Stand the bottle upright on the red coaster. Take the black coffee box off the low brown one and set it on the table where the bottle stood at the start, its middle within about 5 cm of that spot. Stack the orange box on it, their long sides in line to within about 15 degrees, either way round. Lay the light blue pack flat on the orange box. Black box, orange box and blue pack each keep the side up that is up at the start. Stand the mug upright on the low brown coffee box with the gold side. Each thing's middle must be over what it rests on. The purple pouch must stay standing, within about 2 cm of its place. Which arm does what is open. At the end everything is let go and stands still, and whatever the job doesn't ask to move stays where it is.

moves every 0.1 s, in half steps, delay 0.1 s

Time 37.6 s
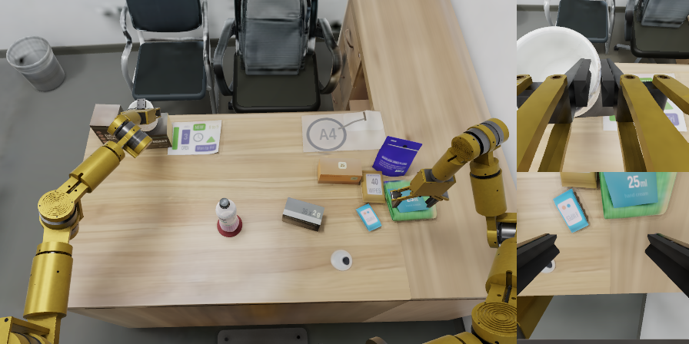C563 R616785362501600502600499500092e651733324 L402788458498575566600500504011e382709332

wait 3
L500502500
L500504500
L500506500
L500504500
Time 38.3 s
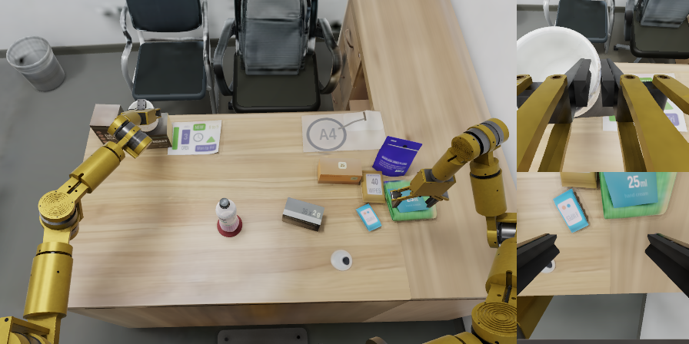C563 R616785362501600502600499500092e651733324 L402789458498575566600499504011e382710331

L500504500
L500504500
L500506500
L500504500
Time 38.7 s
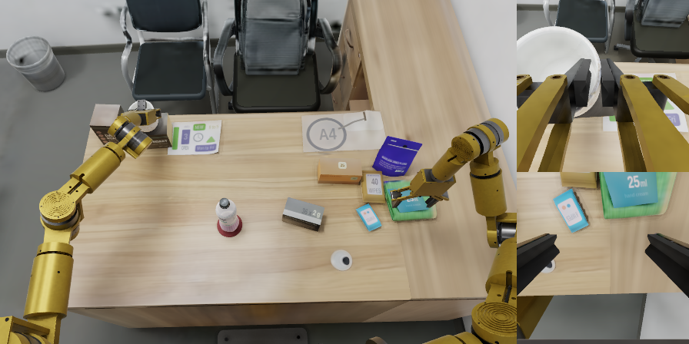C563 R616785362501600502600499500092e651733324 L402790458498575566600499504011e383710331

L500504500
L500506500
L500506500
L500504500
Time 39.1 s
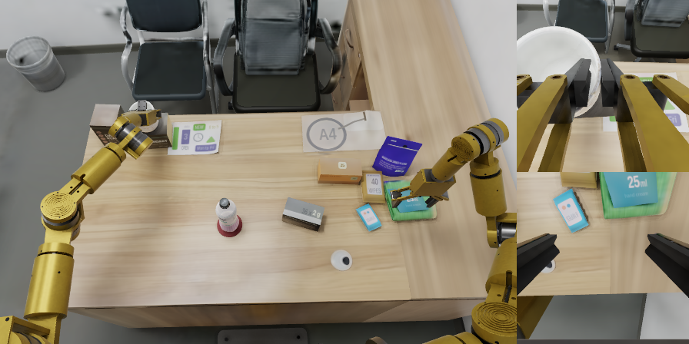C563 R616785362501600502600499500092e651733324 L402790459498575566600499504011e383711331

L500504500
L500506500
L500506500
L500500500
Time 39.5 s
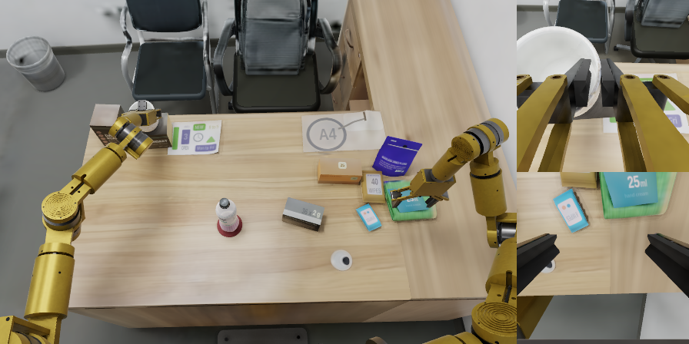C563 R616785362501600502600499500092e651733324 L402791459498574567600500504011e383711331

L500500500
hold
hold
L500500500500500500526
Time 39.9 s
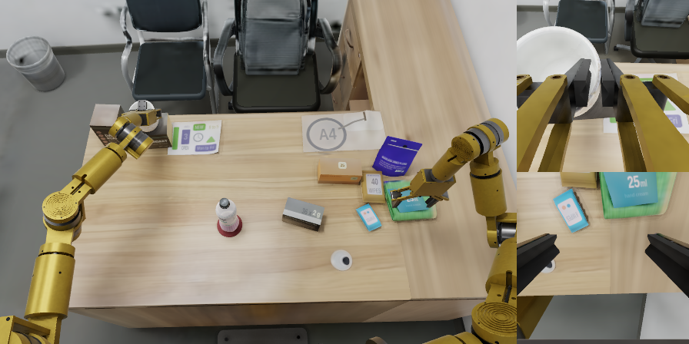C563 R616785362501600502600499500092e651733324 L402791459498574567600500504011e384711331

L500500500500500500526
L500500500500500500522
L500498500500500500506
L500482500
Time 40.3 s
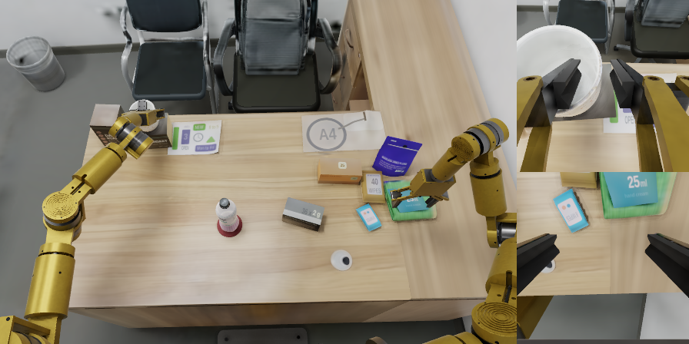C563 R616785362501600502600499500092e651733324 L402791459498574567600500504035e383711331

L500468500
L500444500
L500428500
L497414485501500498540
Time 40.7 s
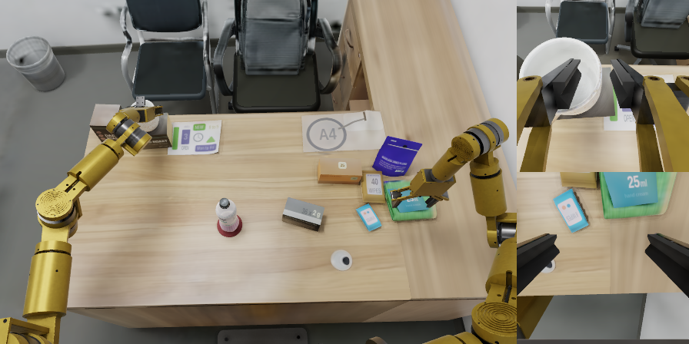C563 R616785362501600502600499500092e651733324 L402783458497575566600501504035e380706332

L498410465501500498540
L492414451502500501540
L491420443502500501526
L492434444501502498514
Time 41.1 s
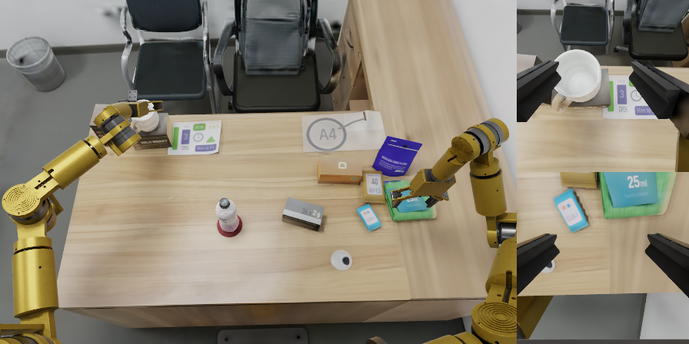C563 R616785362501600502600499500092e651733324 L402767449497575566600501504081e369697330

L494444451501502498505
L494470474
L498488496
hold
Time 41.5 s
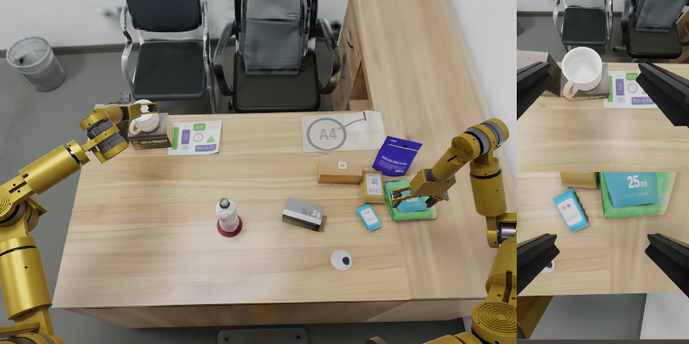C563 R616785362501600502600499500092e650733324 L401758441498575566600500503090e360692327

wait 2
R496500505500502500500e497500500
R486502517502512504500e490502505
R473506535504524508500e481504507
R461510549502532510500e471506512
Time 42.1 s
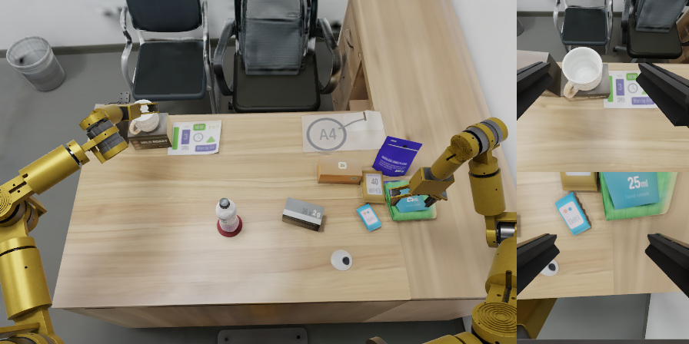C563 R615785364499600503600501494092e649733324 L401758441497575566600500503090e360692327

R450512560502540513500e462506517
R442514569504548514500e453506518
R440518575502554513500e448504519
R435522576500558513500e441502521
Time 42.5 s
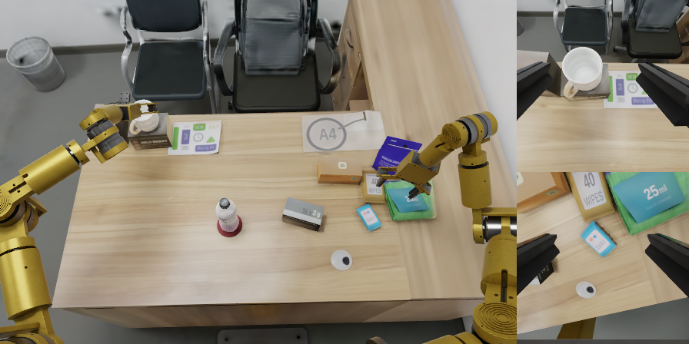C563 R605788378492599507591510460092e641735327 L401758441497575566600500503090e360692327

R435526576500558513500e435500521
R436530572498558512500e432498518
R437534565496558507500e429494519
R438536558496556505500e428490517
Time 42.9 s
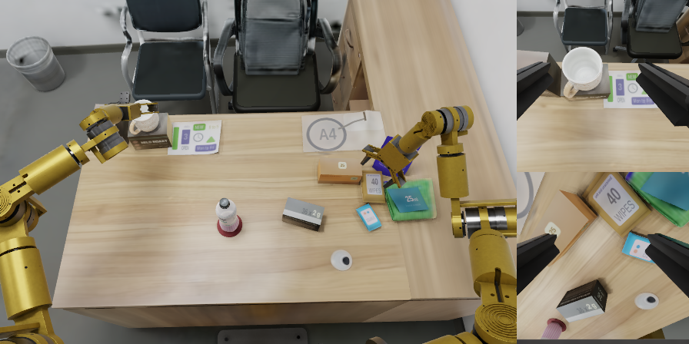C563 R593795395489599512561516423092e628734331 L401758441497575566600500503090e360692327

R440536549496552505500e429488513
R442536540497548503500e431488510
R447536531498544499500e435486508
R452534522500538497500e440484506
